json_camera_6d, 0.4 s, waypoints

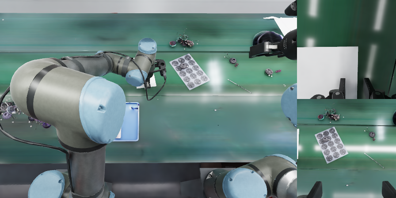R 366 -140 567, -3 -4 100, 100 -2 3, 88. L -13 -76 995, -1 45 89, 16 88 -44, 30. Camera 872, 1 -45 -89
{"right": {"position": [0.366, -0.140, 0.567], "rotation": [-0.022, -0.999, -0.043, 0.999, -0.024, 0.026], "gripper": 0.088}, "left": {"position": [-0.013, -0.076, 0.995], "rotation": [0.987, -0.141, 0.083, 0.163, 0.881, -0.444], "gripper": 0.030}}

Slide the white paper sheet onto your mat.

{"right": {"position": [0.366, -0.140, 0.567], "rotation": [-0.022, -0.999, -0.043, 0.999, -0.024, 0.026], "gripper": 0.088}, "left": {"position": [-0.013, -0.074, 0.999], "rotation": [0.987, -0.139, 0.084, 0.162, 0.880, -0.446], "gripper": 0.030}}
